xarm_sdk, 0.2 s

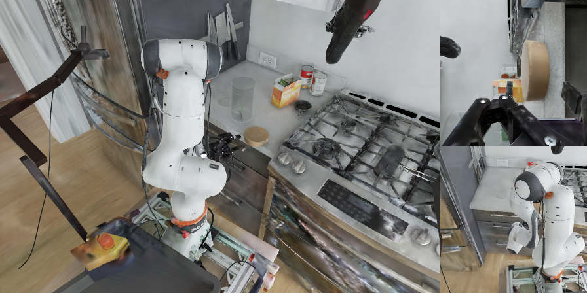R 406 44 27, 87 -49 0, 0 0 -100, 63. Camera -374 -389 845, 60 41 -69, 56 -83 0
arm.set_servo_cartesian([405.8, 43.7, 26.6, -90.2, -0.1, -119.1])
arm.set_gripper_position(625)

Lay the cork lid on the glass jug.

arm.set_servo_cartesian([429.3, 33.7, 19.0, -90.2, -0.5, -118.6])
arm.set_gripper_position(630)
